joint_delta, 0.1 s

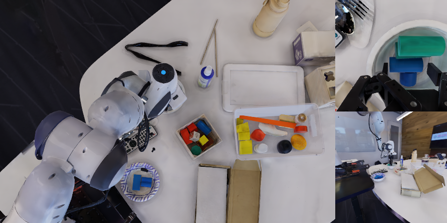R joints 17 58 -2 -100 0 157 60, 605 163 43, 0 -1 -100, 71 71 0, 71. Camera 404 -88 1428, 12 14 -98, 76 -64 0

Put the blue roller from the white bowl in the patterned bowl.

R496534506541500495493501
